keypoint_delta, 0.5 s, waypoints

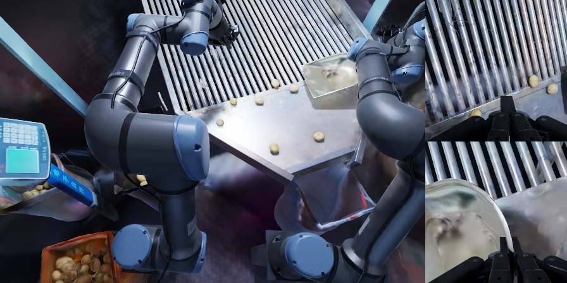R 630 888 733, -10 94 32, 100 10 1, 7. L 59 756 724, 38 90 23, 92 -39 3, 1. Camera 1014, 0 92 40, 100 0 0

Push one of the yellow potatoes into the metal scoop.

R500500500507501500493500500 L707653500504504466513501464
